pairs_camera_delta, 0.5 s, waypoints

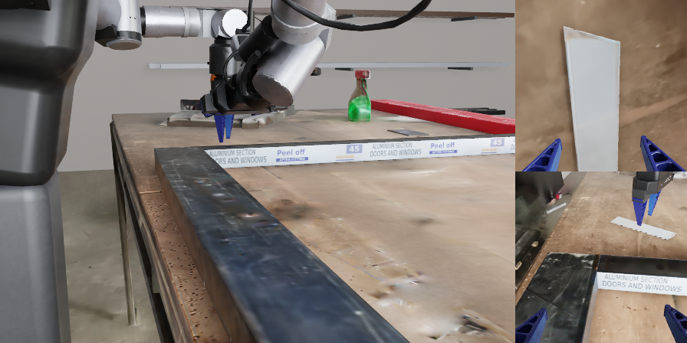R -50 -111 1056, -38 10 92, 92 -8 39, 91. L -82 -88 1426, 2 98 21, -22 21 -95, 61. Camera 249, 0 -98 -21

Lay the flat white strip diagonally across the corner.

R: position x=+0 y=+0 z=+0 grip=-1 | L: position x=-12 y=+13 z=+11 rotation rx=-0.1 ry=-0.1 rz=+1.1 grip=-1
